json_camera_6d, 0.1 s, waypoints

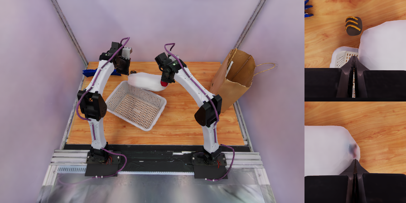R 95 -130 939, 12 -11 99, 97 22 -9, 0. L -158 -184 988, 27 -4 96, 94 22 -26, 0. Camera 954, -1 -51 -86
{"right": {"position": [0.095, -0.130, 0.939], "rotation": [0.203, -0.971, -0.128, 0.972, 0.216, -0.092], "gripper": 0.000}, "left": {"position": [-0.158, -0.184, 0.988], "rotation": [0.197, -0.975, -0.098, 0.941, 0.217, -0.259], "gripper": 0.000}}

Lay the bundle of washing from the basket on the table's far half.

{"right": {"position": [0.063, -0.179, 0.974], "rotation": [0.203, -0.965, -0.165, 0.977, 0.190, 0.096], "gripper": 0.000}, "left": {"position": [-0.098, -0.205, 0.995], "rotation": [0.152, -0.978, -0.142, 0.920, 0.192, -0.341], "gripper": 0.000}}
